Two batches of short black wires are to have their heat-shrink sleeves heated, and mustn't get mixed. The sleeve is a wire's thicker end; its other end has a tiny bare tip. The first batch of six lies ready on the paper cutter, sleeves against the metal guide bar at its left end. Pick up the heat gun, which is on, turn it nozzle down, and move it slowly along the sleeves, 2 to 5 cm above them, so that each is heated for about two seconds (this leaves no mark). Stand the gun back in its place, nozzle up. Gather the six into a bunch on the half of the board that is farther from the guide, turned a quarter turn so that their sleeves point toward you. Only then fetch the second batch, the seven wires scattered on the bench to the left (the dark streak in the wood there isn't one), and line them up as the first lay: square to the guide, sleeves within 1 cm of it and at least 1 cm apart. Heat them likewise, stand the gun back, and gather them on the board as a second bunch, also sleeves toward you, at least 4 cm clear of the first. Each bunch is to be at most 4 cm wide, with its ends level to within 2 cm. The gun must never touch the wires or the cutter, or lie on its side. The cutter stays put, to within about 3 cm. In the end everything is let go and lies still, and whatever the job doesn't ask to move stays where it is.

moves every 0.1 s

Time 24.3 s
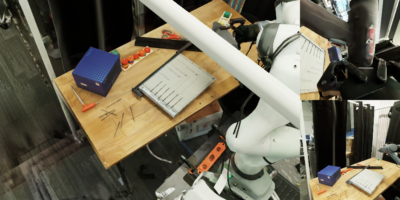C557 R567721470403493477497408540068e604654398

R453495457460492498490
R453498458460492497490
R454502460460492495490
R454504461460493494490
R454506463460493493490
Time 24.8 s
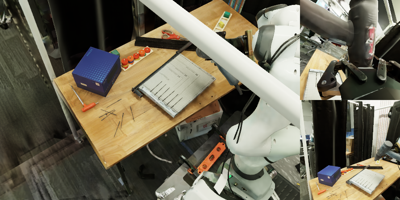C557 R550725454406485470485440579068e599651394

R454507464460494492490
R454507466461494491490
R454506469461495491490
R452507468465496492490
R450508467470497492490
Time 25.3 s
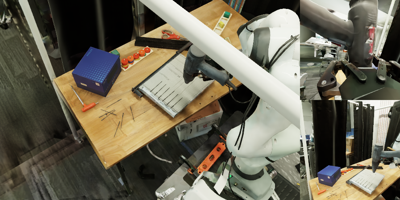C557 R534733438407482467469486594068e594649392

R451516468480500495490
R452523469489502498490
R464527480495503500490
R476529490498504501490
R487527502500504502490
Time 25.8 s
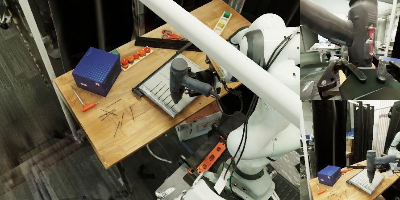C557 R520743425407483467466501594068e590650392

R493524509500504503490
R496515513500504503490
R495506514501503503490
R495500515502503503490
R495496515502503503490
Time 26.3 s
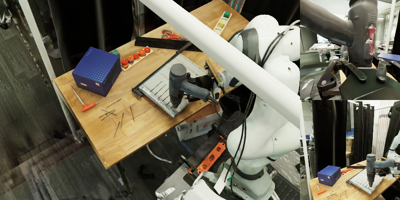C557 R520750424407482468467503594068e588653397

R495494514502503503490
R495495513502503503490
R496495510501502503490
R497497506
R498498502
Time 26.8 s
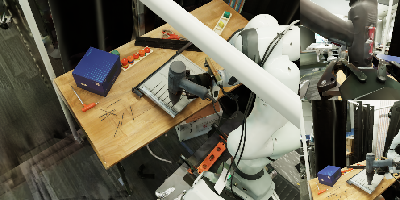C557 R519749427406482471470500595068e588653398

hold
hold
R500499500
R499499502
R498499503
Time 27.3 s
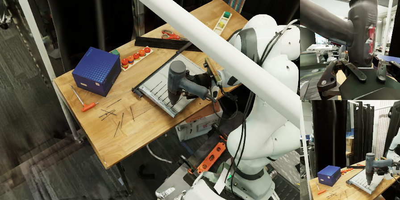C557 R518749428407480471470500595068e588654399

R498499503
R497499502
R497499502
R497499502
R497500503
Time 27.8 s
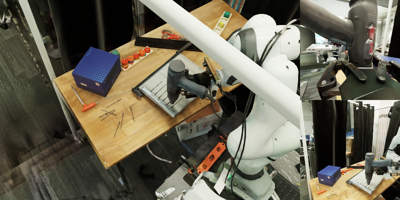C557 R517749429407480471470500595068e587654399

R497500503
R497500503
R497500503
R497500503
R497500503
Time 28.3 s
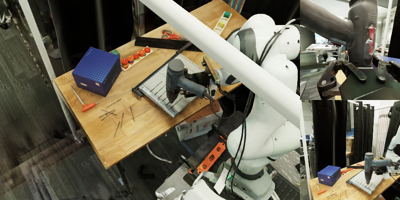C557 R516749429407479471470499595068e587655399

R497500503
R497500503
R497500503
R497500504
R497500504
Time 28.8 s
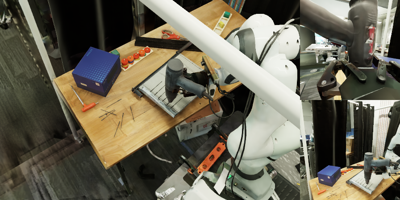C557 R516749430407479470470498595068e586655400

R497501504
R497501504
R497501504
R497500504
R497500504
